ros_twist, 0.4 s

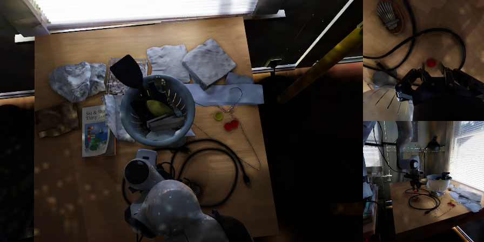R 441 141 24, 0 0 -100, -49 87 0, 50. Camera 343 34 1265, 24 -4 -97, -16 -99 0

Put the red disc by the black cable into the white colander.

twist: {linear: {x: -0.002, y: 0.000, z: -0.013}, angular: {x: 0.00, y: 0.00, z: 0.00}}
gripper: {position: 0.050}
